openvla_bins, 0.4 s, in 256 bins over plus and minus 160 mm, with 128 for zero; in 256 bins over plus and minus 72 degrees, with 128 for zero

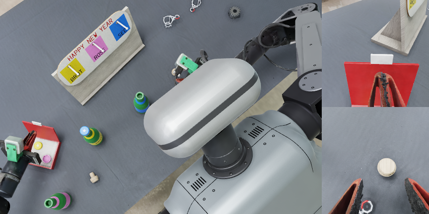R 79 -115 1063, -56 -12 82, 50 -84 22, 44. L -401 87 946, 20 -78 59, 98 21 -5, 0. Camera 1064, 0 -24 -97

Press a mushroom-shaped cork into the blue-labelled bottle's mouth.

128 128 128 128 128 128 132 128 128 128 128 128 128 0
